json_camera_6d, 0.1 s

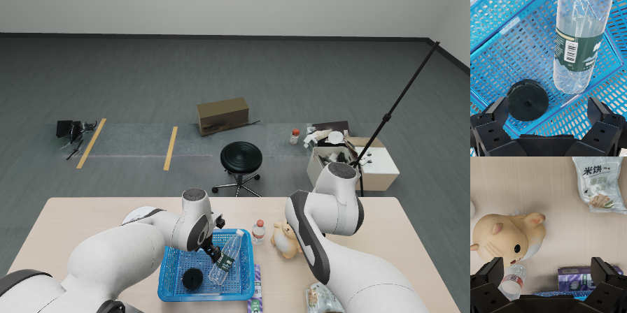R 262 257 870, -2 68 73, -5 73 -68, 85. L -113 373 949, 3 80 60, 82 33 -47, 78. Camera 1110, 2 -68 -73
{"right": {"position": [0.262, 0.257, 0.870], "rotation": [0.998, 0.054, -0.018, -0.052, 0.728, -0.683], "gripper": 0.085}, "left": {"position": [-0.113, 0.373, 0.949], "rotation": [0.574, -0.509, 0.641, 0.818, 0.329, -0.472], "gripper": 0.078}}

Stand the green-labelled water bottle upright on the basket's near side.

{"right": {"position": [0.262, 0.257, 0.870], "rotation": [0.998, 0.054, -0.018, -0.052, 0.728, -0.683], "gripper": 0.085}, "left": {"position": [-0.086, 0.356, 0.955], "rotation": [0.597, -0.536, 0.598, 0.795, 0.295, -0.530], "gripper": 0.078}}
